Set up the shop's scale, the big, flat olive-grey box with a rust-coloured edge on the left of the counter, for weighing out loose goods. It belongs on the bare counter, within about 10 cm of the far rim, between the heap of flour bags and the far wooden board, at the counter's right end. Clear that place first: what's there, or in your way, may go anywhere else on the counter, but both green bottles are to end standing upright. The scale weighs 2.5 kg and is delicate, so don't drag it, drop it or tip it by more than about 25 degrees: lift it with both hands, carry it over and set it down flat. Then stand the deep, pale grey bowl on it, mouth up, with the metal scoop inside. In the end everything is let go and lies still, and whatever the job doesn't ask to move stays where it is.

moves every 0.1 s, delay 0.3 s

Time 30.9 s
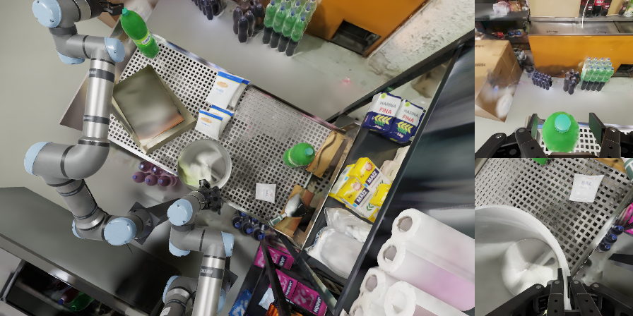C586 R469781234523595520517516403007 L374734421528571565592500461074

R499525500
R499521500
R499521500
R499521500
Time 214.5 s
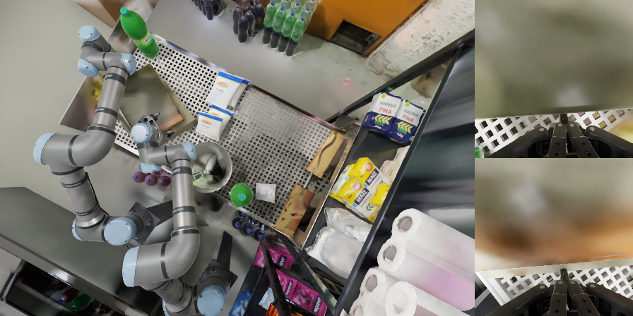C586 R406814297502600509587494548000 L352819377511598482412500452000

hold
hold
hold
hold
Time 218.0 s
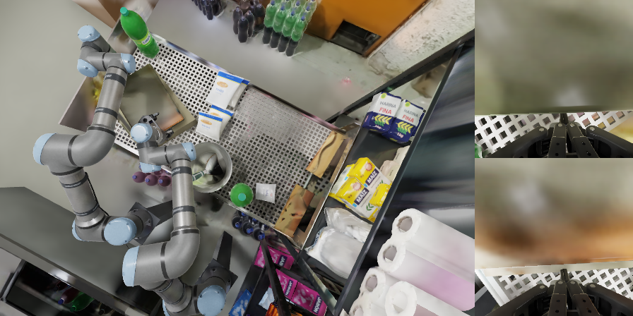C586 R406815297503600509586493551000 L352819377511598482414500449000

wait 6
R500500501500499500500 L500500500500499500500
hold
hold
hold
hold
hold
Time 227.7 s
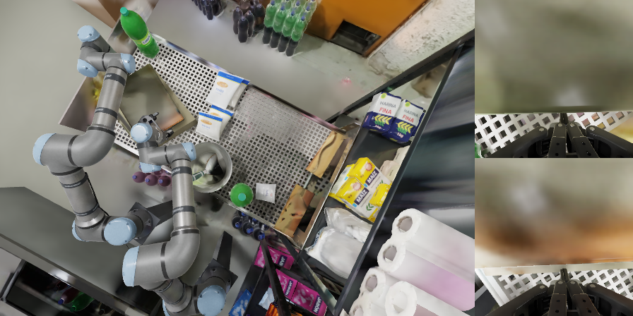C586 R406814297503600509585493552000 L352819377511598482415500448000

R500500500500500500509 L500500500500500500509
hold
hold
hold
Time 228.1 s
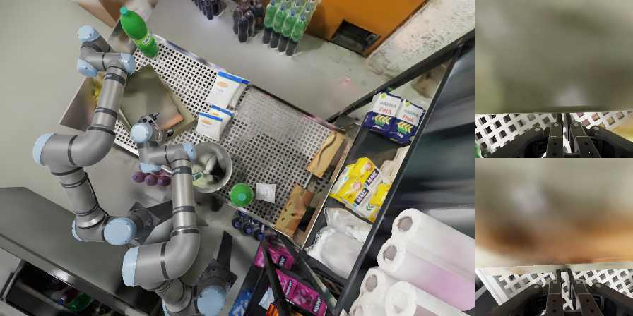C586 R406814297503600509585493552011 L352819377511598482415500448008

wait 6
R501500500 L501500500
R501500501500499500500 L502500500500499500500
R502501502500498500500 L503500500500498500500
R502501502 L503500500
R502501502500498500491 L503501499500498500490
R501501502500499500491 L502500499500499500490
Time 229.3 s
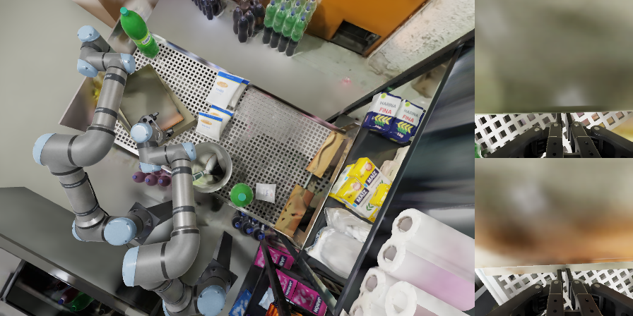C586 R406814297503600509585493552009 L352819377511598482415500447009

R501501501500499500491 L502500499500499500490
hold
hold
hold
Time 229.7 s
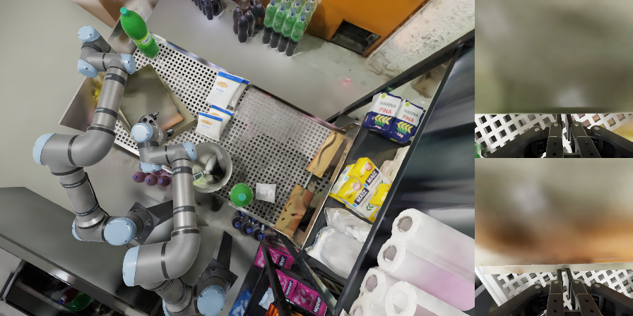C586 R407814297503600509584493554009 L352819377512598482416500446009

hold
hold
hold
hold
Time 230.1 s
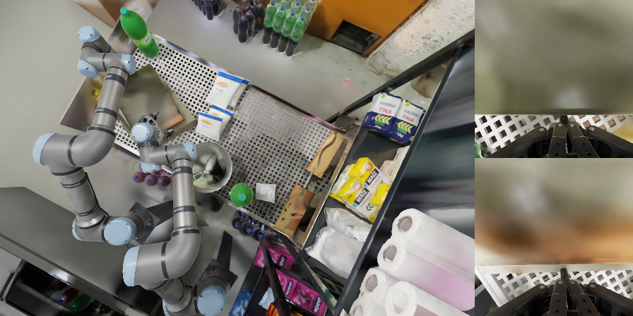C586 R407814297502600509584493554000 L353819377512598483416500446000

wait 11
R499500500
R499500501
L500500499
R499500502 L501500498
R499500502 L501500498
R499500502 L501500498
R499499501 L501500499
L502500498
L502500498
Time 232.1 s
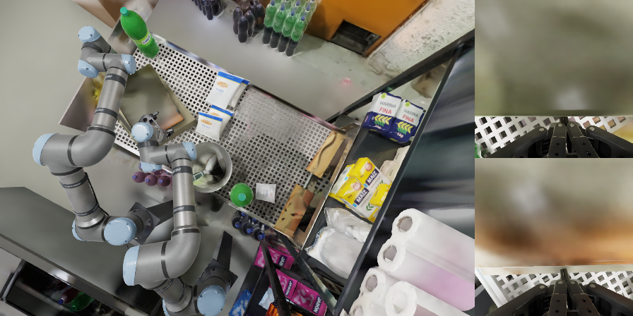C586 R407814298502600509584493554000 L353819377512598482416500446000

L502500498
L502500499
hold
hold
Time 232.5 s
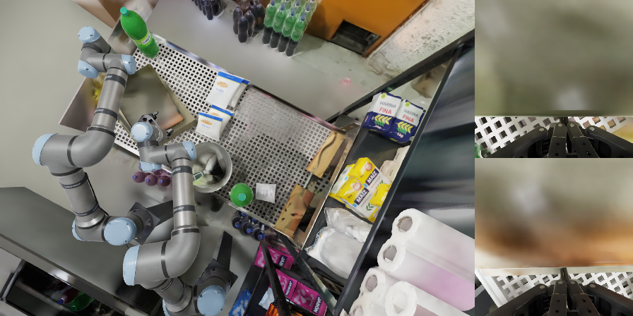C586 R407814298502600509584493554000 L353819377512598483416500446000

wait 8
R499499501
R499499501
R499498502 L502499499
R498497502 L502499499
R498497502 L502499499
R498496502 L503499499
R498496503 L503498499
R498495503 L503498499
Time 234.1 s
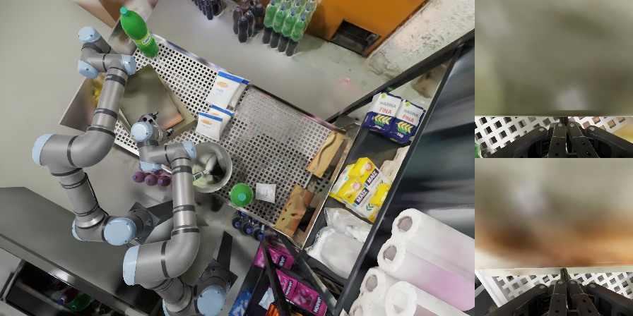C586 R407814298503600509584493554000 L353819377511598483416500446000

R497495504 L504498498
R497495504 L504498499
R498495504 L504498499
R498496503 L504499499
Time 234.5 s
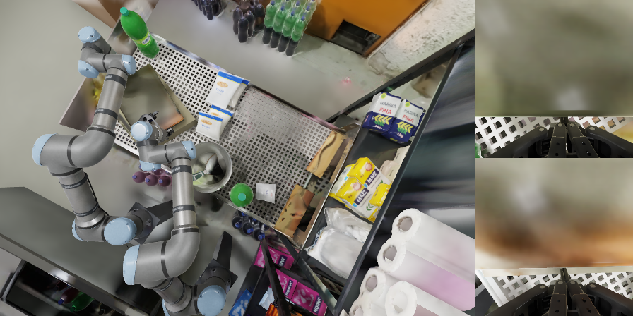C586 R407814298503600508584493554000 L353819377511598483416500446000

R498496503 L504499499
R498496503 L504499498
R498496503 L504499498
R498496503 L504499498
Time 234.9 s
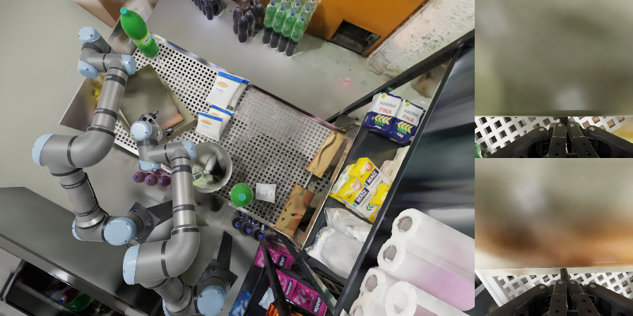C586 R407814298503600508584493554000 L353819377511598483416500446000

R498496503 L504499499
R498496503 L504499499
R498496503 L504499499
R498496503 L504499498
R498496503 L504499498
R498496503 L504499498
R497495504 L504498498
R497495504 L504498498
R497494504 L504498498
R497494505 L504498498
R497493505 L504498498
R496494505 L504498498
R496494505 L505498498
R500500500500500500500 L500500500500500500500
hold
R502504498 L499500501
R504508496 L497504502
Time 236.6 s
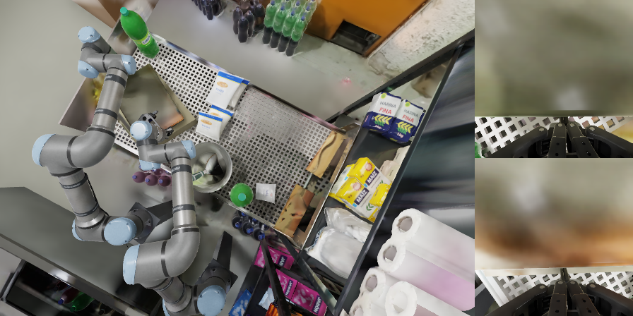C586 R407813298503600508584493554000 L352819377511598483416500446000

R504508496 L494508504
R503507496 L494508504
R503504497 L494508504
R502501498 L496506502
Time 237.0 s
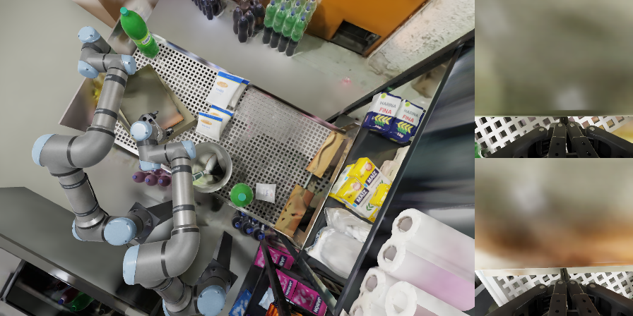C586 R407814298503600508584493554000 L353819377511598483416500446000

L497504502
R501498500 L498503501
R500498500
hold
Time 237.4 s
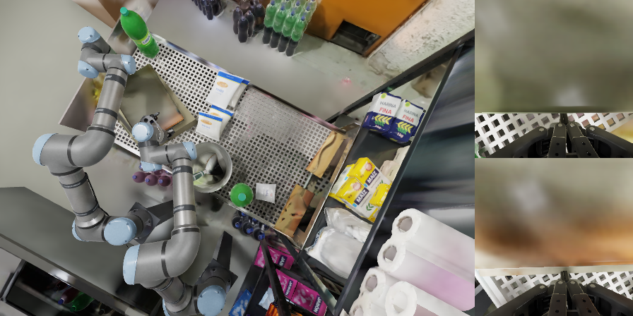C586 R407816297503600508584493554000 L351820377511598483416500446000

hold
hold
hold
hold
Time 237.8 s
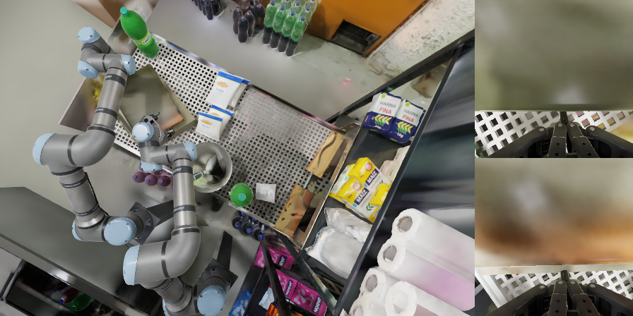C586 R408815297503600508584493554000 L351821378511598483416500446000

R500499500 L500499500
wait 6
R500502500 L501498501
R499502500501500501500 L502498500
R498502501 L502498500
R498502501 L502498500
R499501501 L503497500
L503497500
L504497500
L504497500
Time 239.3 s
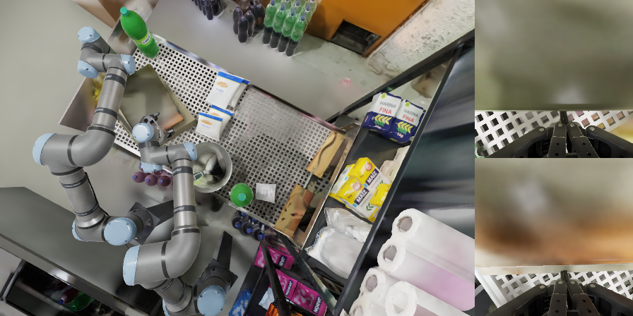C586 R407816297503600509584493554000 L351821378511598483416500446000

L504497500
L504497499
L504497499499501500500
L503498499
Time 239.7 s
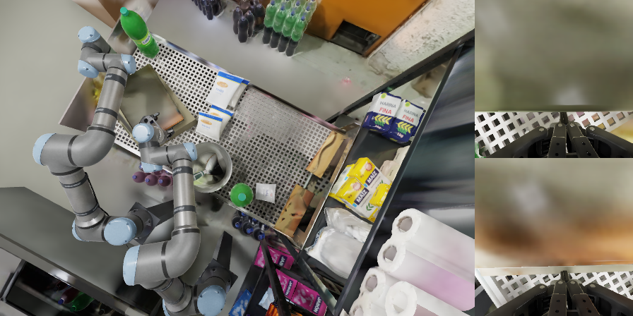C586 R407816297502600509584493554000 L352820378511598483416500446000

L503499499
L502500500
hold
hold
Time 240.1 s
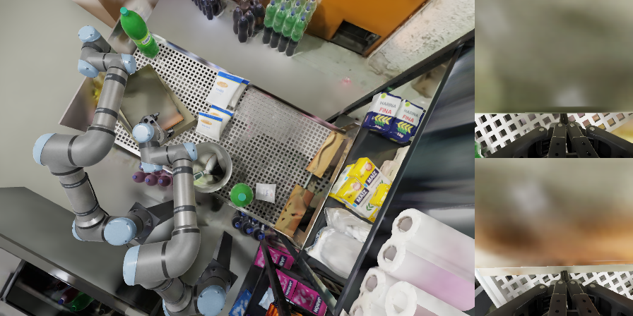C586 R407816297502600509584493554000 L352819377511598483416500446000

L500502500
hold
hold
hold
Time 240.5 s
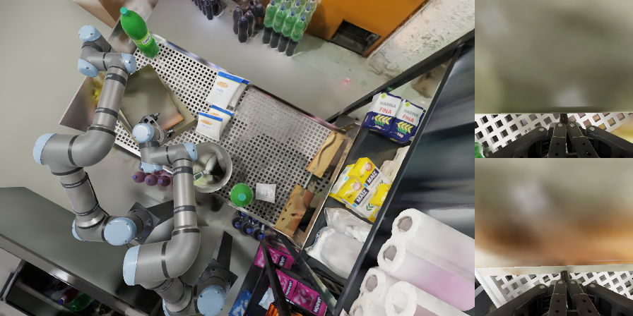C586 R407816297502600509584493554000 L353819377511598482416500446000

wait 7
R499500501 L500500499
hold
R498500502 L501500498
R498501502 L501499498
R498502501 L501498498
R499502501 L501499499
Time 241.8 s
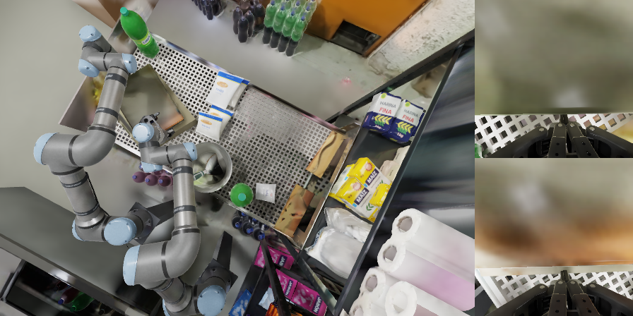C586 R407816297502600509584493554000 L353819377511598482416500446000

R499501501 L502499499
R499500501 L502499499
L502499499
L502498500
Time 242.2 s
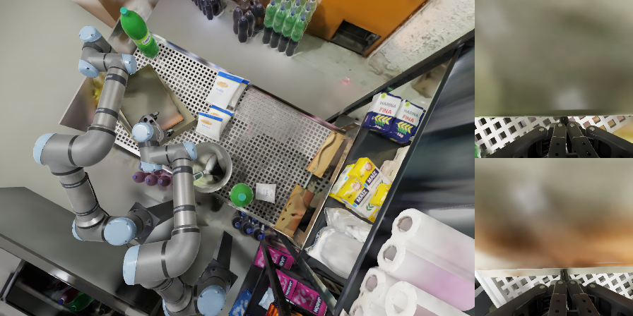C586 R407815298502600509584493554000 L353819377511598482416499446000

L502499500
L502499500
L502499500
L502499500
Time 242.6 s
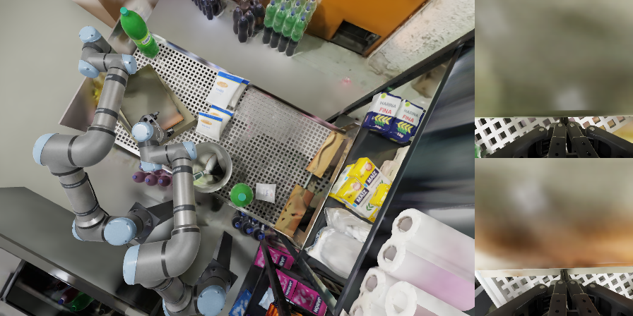C586 R407815298502600509584493554000 L353819377511598482416500446000

L502499500
L502499500
L502499500
L502499500
L502499500
L502499499
L502500499
R499500501 L502499499
R498499502 L502499499
R498498502 L502499499
R498498502 L503499499
R498498502 L503498499
R498499502 L503498499
R498499502 L504498499
R498499502 L504497498
R498499502 L504497498
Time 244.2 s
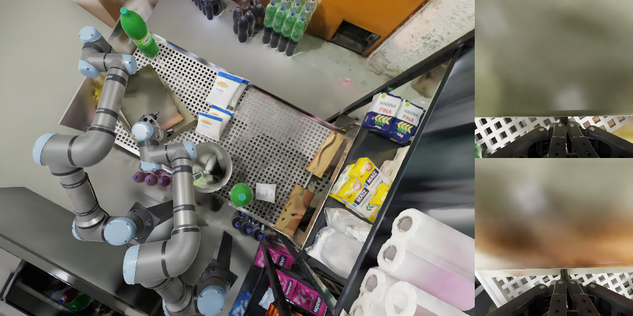C586 R407815298503600508584493554000 L353819377511598482416499446000

R498498502 L503496498
R498498502 L503496498
R498498502 L503496498
R500500500500500500500 L500500500
hold
R501500499 L499500501
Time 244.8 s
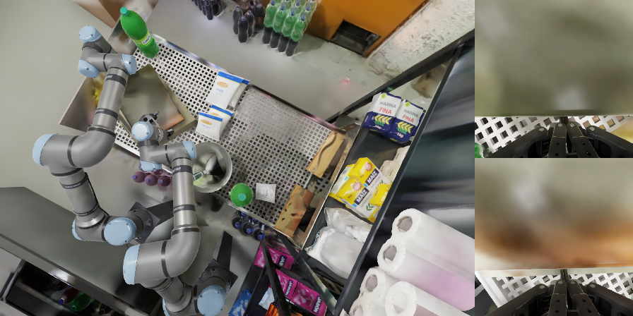C586 R407815298503600508584493554000 L353818377510598483416499446000

R501505500 L499506501
R501505500 L498512502
R500505500 L498512502
R500504500 L498511502
R500504500 L498508501
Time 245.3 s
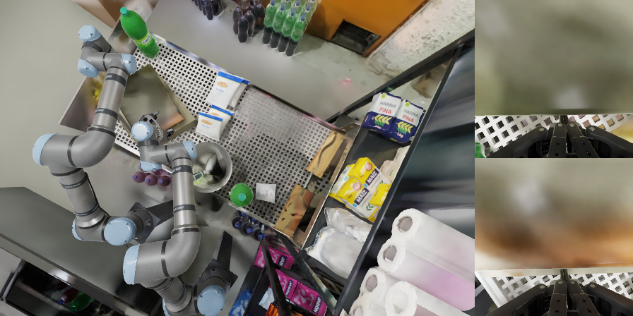C586 R407815298503600508584493554000 L353818377511598483416500446000

R500504500 L498505501
R500504500 L498504501
R500504500 L498503500
R500504500 L498502500
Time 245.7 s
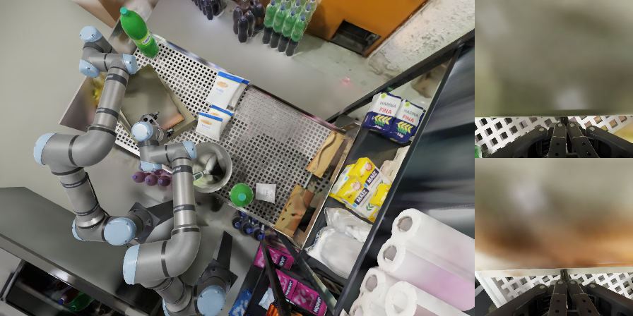C586 R407815298503600508584493554000 L353820377511598482416500446000

R500504500
R500504499
R500504499
R500504499
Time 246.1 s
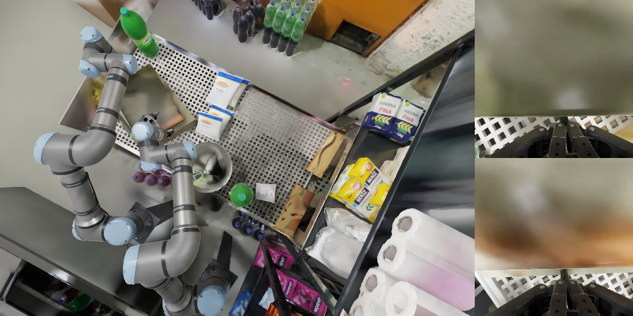C586 R407815298503600508584493554000 L353821377511598482416499446000

R500503499
R500503499
R500503500
R500503499 L500500501
R501503498 L500500502
R501503498
R501502498
R501501498
hold
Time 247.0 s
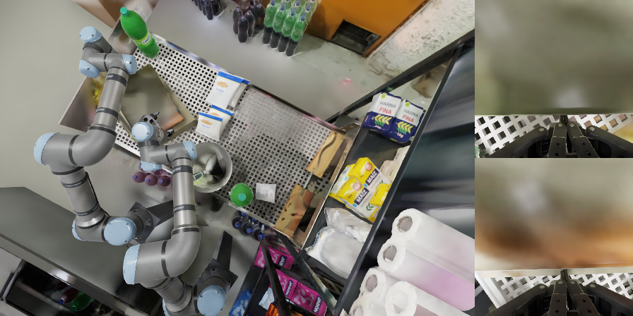C586 R407816298503600508584493554000 L353821378511598482416500446000

hold
hold
hold
hold
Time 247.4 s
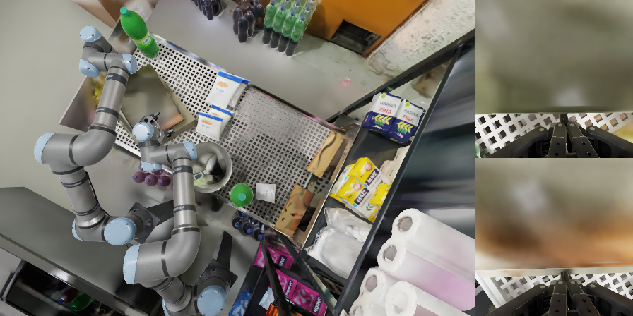C586 R407816297503600508584493554000 L353821378511598482416500446000

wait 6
R499499501 L500498499
R499498501 L500496499
R499496501501500501500 L500494498
R498495501 L500493498
R499495501 L500493498
R499497500 L500494499
L500496499
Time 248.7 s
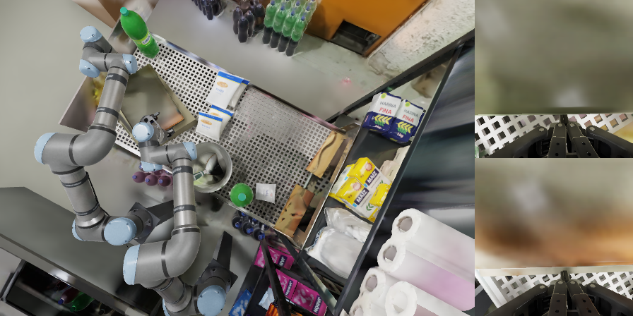C586 R407816297503600508584493554000 L353821378511598482416499446000

L500497500
L500497500
L500498500
L500498500
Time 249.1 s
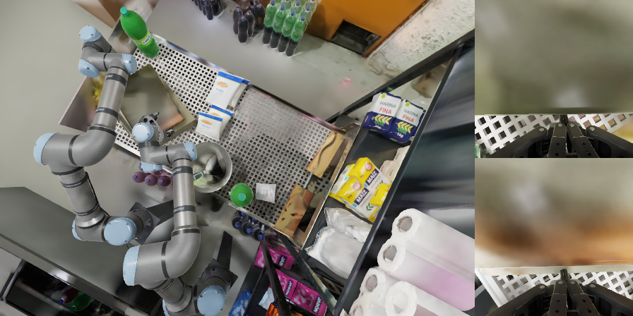C586 R407815297502600509584494554000 L353820377511598482416499446000

hold
hold
hold
hold
hold
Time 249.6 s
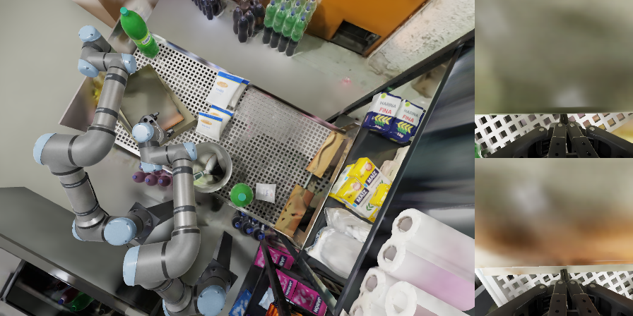C586 R407815297502600509584494554000 L353819377511598482416500446000

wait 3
R500500501 L501501499
hold
R499500502 L501500498
R499500502
R499500502 L501499499
R499501502 L502499499
R499501501 L502500499
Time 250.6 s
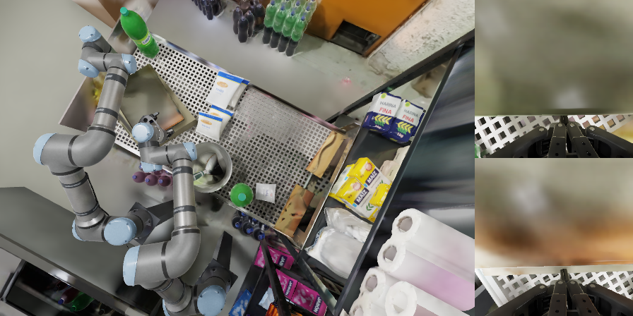C586 R407814297502600509584493554000 L353819377511598482416499446000

R499501501 L503500499
R498501501 L503500499
R498500502 L503500498
R498500502 L504500498
